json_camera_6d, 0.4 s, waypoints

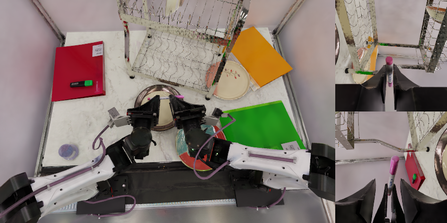R 22 -35 643, -19 -88 44, 2 45 89, 40. L -42 -41 653, 4 -89 46, 4 -46 -89, 9. Camera 815, 1 -35 -94
{"right": {"position": [0.022, -0.035, 0.643], "rotation": [0.982, -0.178, 0.062, 0.024, 0.446, 0.894], "gripper": 0.040}, "left": {"position": [-0.042, -0.041, 0.653], "rotation": [-0.998, -0.053, -0.019, 0.041, -0.459, -0.887], "gripper": 0.009}}

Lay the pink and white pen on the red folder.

{"right": {"position": [0.023, -0.034, 0.642], "rotation": [0.982, -0.175, 0.068, 0.017, 0.444, 0.896], "gripper": 0.040}, "left": {"position": [-0.030, -0.039, 0.644], "rotation": [-0.996, -0.083, 0.036, 0.005, -0.444, -0.896], "gripper": 0.000}}
